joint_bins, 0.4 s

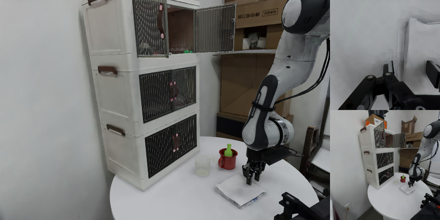R joints -24 63 2 -111 -12 173 -14, 499 -165 27, 0 1 -100, -6 100 1, 50. Camera 1 491 596, 86 -42 -29, -45 -89 -6

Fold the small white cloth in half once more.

128 128 128 128 128 128 128 146
